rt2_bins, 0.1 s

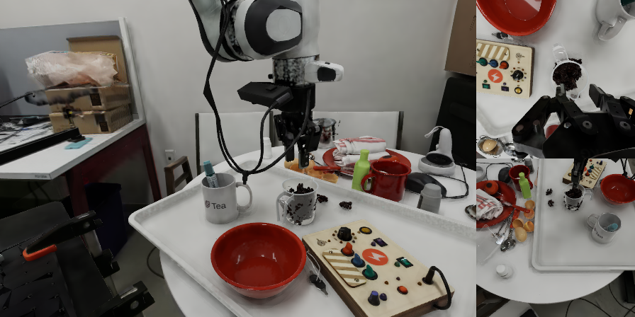R 603 -27 151, 1 -1 -100, 27 96 -1, 41. Camera 155 -369 396, 59 71 -39, 75 -66 -7

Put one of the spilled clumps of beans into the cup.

0 133 128 125 128 128 128 131
